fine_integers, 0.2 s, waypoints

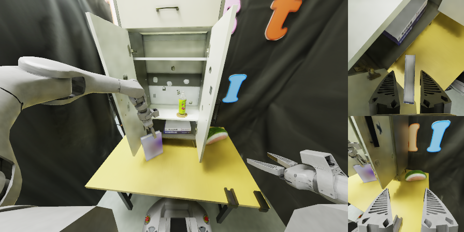R 194 -400 343, 84 22 -49, 25 -97 1, 119. L 488 197 254, 22 -8 -97, -79 -60 -13, 88. Base. Camera -115 24 765, 86 0 -51, 0 -100 0
19405,-40010,34271,-25874,-3386,-15149,11884,48831,19704,25420,-27602,13913,-3705,8841,0,0,0

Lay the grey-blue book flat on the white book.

19410,-39999,34275,-25889,-3382,-15158,11891,48881,19609,24636,-27602,13913,-3705,8984,15,6,-7
